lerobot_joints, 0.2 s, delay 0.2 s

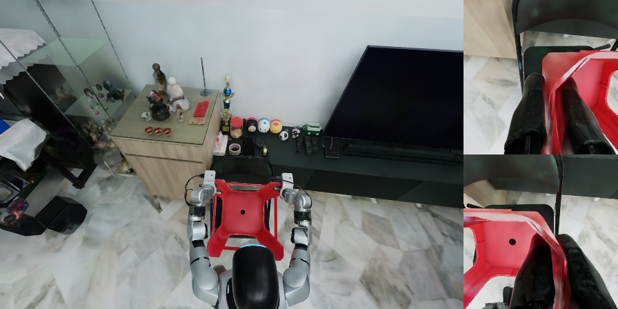R joints -63 -33 -3 28 62 81 -32, 429 -187 472, 66 5 -75, -1 -100 -7, 6. L joints -74 30 -7 36 -54 80 23, 444 153 469, 64 -11 -76, -8 -99 7, 6. Camera -49 63 1351, 62 0 -78, 0 -100 1
{"right_j1.pos": -63.3, "right_j2.pos": -33.1, "right_j3.pos": -3.4, "right_j4.pos": 27.7, "right_j5.pos": 62.3, "right_j6.pos": 81.3, "right_j7.pos": -31.7, "right_grip.pos": 8, "left_j1.pos": -74.0, "left_j2.pos": 29.6, "left_j3.pos": -6.8, "left_j4.pos": 36.0, "left_j5.pos": -53.9, "left_j6.pos": 80.3, "left_j7.pos": 22.9, "left_grip.pos": 8}

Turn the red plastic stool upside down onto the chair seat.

{"right_j1.pos": -63.6, "right_j2.pos": -33.1, "right_j3.pos": -3.2, "right_j4.pos": 28.3, "right_j5.pos": 62.3, "right_j6.pos": 81.2, "right_j7.pos": -31.7, "right_grip.pos": 1, "left_j1.pos": -74.6, "left_j2.pos": 29.9, "left_j3.pos": -7.7, "left_j4.pos": 37.0, "left_j5.pos": -54.2, "left_j6.pos": 79.8, "left_j7.pos": 22.6, "left_grip.pos": 41}
